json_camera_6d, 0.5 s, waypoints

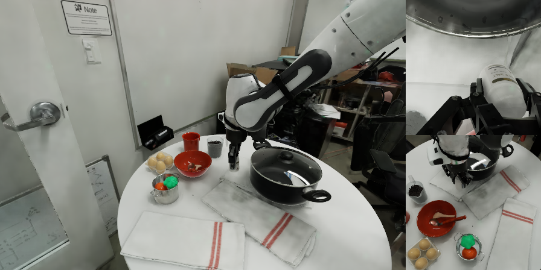R 120 113 772, 2 88 48, -33 45 -83, 40. Camera 533, 1 -89 -46
{"arm": {"position": [0.120, 0.113, 0.772], "rotation": [0.945, 0.140, -0.297, -0.328, 0.454, -0.828], "gripper": 0.040}}

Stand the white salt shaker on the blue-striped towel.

{"arm": {"position": [0.151, 0.112, 0.853], "rotation": [0.950, 0.146, -0.277, -0.313, 0.429, -0.847], "gripper": 0.000}}
